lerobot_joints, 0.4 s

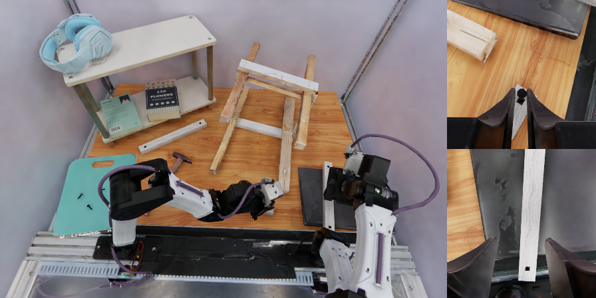R joints -21 39 40 -56 -7 -9, 164 -354 126, 56 -9 -82, -16 -99 0, 56. L joints -73 108 47 38 -1 0, 146 -158 61, 29 -88 -38, -95 -31 1, 9. Camera -173 15 846, 57 -1 -82, 3 -100 3
{"right_j1.pos": -20.9, "right_j2.pos": 39.5, "right_j3.pos": 39.7, "right_j4.pos": -55.9, "right_j5.pos": -7.0, "right_j6.pos": -9.4, "right_grip.pos": 62, "left_j1.pos": -72.5, "left_j2.pos": 107.6, "left_j3.pos": 47.4, "left_j4.pos": 37.9, "left_j5.pos": -0.7, "left_j6.pos": -0.1, "left_grip.pos": 10}

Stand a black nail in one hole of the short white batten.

{"right_j1.pos": -20.9, "right_j2.pos": 39.5, "right_j3.pos": 39.7, "right_j4.pos": -55.9, "right_j5.pos": -7.0, "right_j6.pos": -9.4, "right_grip.pos": 61, "left_j1.pos": -72.4, "left_j2.pos": 108.2, "left_j3.pos": 46.6, "left_j4.pos": 38.6, "left_j5.pos": -0.5, "left_j6.pos": -0.4, "left_grip.pos": 0}
